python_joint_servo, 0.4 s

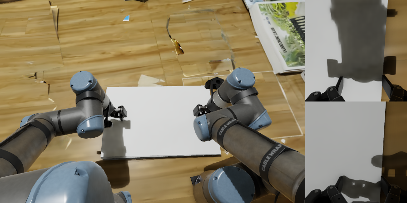R joints -84 -78 -151 -39 97 16, 291 -317 22, 2 12 -99, -17 -98 -12, 80. L joints -90 -91 -138 -42 83 189, 361 83 25, -2 -13 -99, 16 98 -13, 80. Camera 0 -7 852, 45 -11 -89, -21 -98 1
right.servo_j([-1.457, -1.367, -2.628, -0.687, 1.696, 0.279])
right.gripper.move(0.080)
left.servo_j([-1.572, -1.589, -2.401, -0.741, 1.443, 3.299])
left.gripper.move(0.080)

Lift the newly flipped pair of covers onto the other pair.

right.servo_j([-1.491, -1.363, -2.617, -0.703, 1.701, 0.243])
right.gripper.move(0.088)
left.servo_j([-1.544, -1.579, -2.403, -0.755, 1.440, 3.334])
left.gripper.move(0.087)
